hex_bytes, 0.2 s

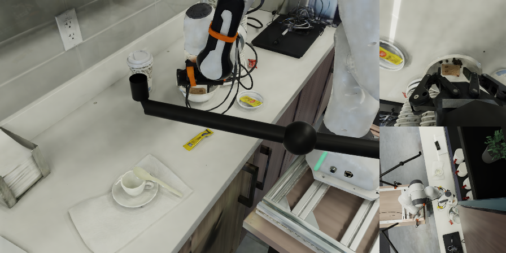R 16 700 952, 0 97 26, -100 0 0, 71. Camera 729, -1 68 74, 100 2 0

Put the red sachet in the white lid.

7EE7F275A80080080030D
